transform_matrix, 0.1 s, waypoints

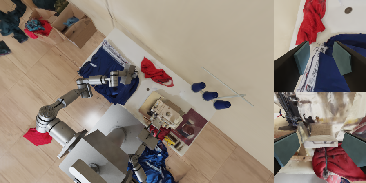R 333 -187 106, 91 1 -42, 1 -100 0, 82. L 572 211 113, 44 -27 -85, -88 -32 -35, 43. Camera 369 26 1308, 9 7 -99, 63 -78 0
right matrix: 0.422 0.015 0.907 0.333 0.009 -1.000 0.012 -0.187 0.907 0.003 -0.422 0.106; gripper: 0.082
left matrix: 0.178 -0.879 0.442 0.572 -0.906 -0.322 -0.274 0.211 0.383 -0.352 -0.854 0.113; gripper: 0.043

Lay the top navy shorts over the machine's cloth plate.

right matrix: 0.445 0.015 0.895 0.332 0.010 -1.000 0.012 -0.194 0.896 0.003 -0.445 0.121; gripper: 0.076
left matrix: 0.263 -0.866 0.426 0.563 -0.888 -0.390 -0.244 0.212 0.377 -0.314 -0.871 0.117; gripper: 0.044
